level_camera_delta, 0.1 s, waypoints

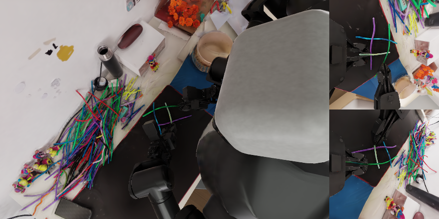R 72 827 176, -55 83 0, -1 0 100, 6. L 33 824 80, 22 77 59, 89 -41 21, 5. Camera 863, 0 98 19, 100 0 0

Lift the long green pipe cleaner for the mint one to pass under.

R500500500500500500498 L500501506499499500495
